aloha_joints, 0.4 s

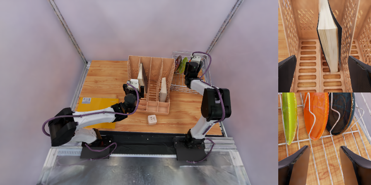R joints 0 104 64 21 24 -2, 512 -378 163, 86 -42 -30, -38 -91 17, 43. L joints -59 78 41 33 -51 -6, 306 47 234, 99 -14 -6, -14 -99 4, 67. Camera -108 12 855, 51 2 -86, 2 -100 -1
[-1.031, 1.367, 0.712, 0.581, -0.884, -0.097, 0.79, -0.004, 1.810, 1.112, 0.363, 0.426, -0.029, 0.51]

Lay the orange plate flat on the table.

[-1.056, 1.463, 0.787, 0.774, -0.971, -0.011, 0.79, 0.017, 1.885, 1.177, 0.548, 0.510, -0.095, 0.51]
